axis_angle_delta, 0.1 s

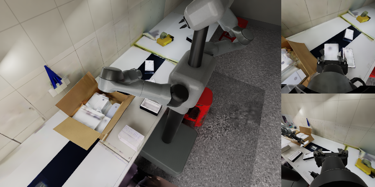R 305 -571 503, 72 38 -58, 49 -87 2, 89. L 423 -15 178, 33 -41 -85, -64 -76 12, 72. Camera -89 692 1163, 33 -51 -79, -84 -54 0

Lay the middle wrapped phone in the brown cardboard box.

left position: 3.2 3.9 3.5; rotation: 0.52 -0.11 -0.85 9.4; gripper: 5.8
